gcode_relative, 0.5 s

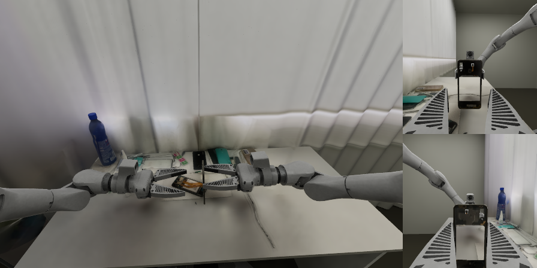R 295 -6 162, 0 100 -1, 100 0 0, 71. L 296 80 138, 0 -100 -1, -100 0 0, 90. Base. Camera -114 22 588, 85 -2 -52, -2 -100 0

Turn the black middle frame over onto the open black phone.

T1 G91 G1 X-2.3 Y1.0 Z0.5 A0.5 B0.4 C-0.2 S65.8
T2 G91 G1 X-1.6 Y-3.6 Z-2.1 A-0.2 B0.2 C0.0 S90.2
